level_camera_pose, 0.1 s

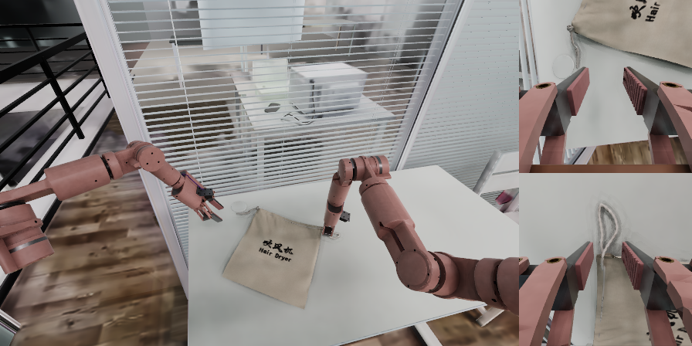R 231 668 560, 8 96 27, -28 28 -92, 33. L -137 607 575, 48 85 19, 1 21 -98, 40. Base. Camera 716, 0 61 79, 100 0 0
R558667390508596527472528408033 L466652394548585519501521402040 B500500500

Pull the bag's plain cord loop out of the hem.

R558668390508596527473528408032 L466652394549585519501521402040
